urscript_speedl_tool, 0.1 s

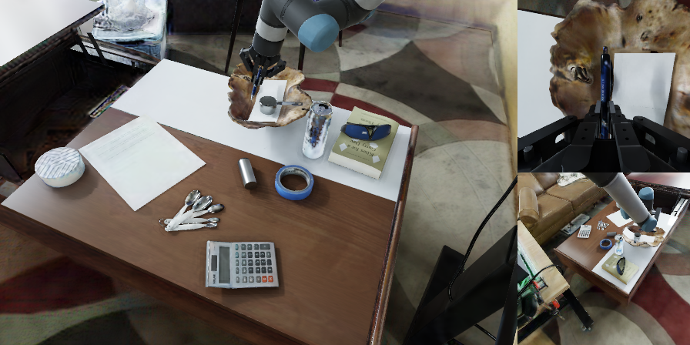R 13 575 835, -18 97 14, 96 21 -17, 7. Camera 691, 2 76 65, 100 -3 0

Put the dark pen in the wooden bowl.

speedl(in_tool([0.000, 0.000, 0.000, 0.00, 0.00, 0.00]), a=5)
rq_move(254)
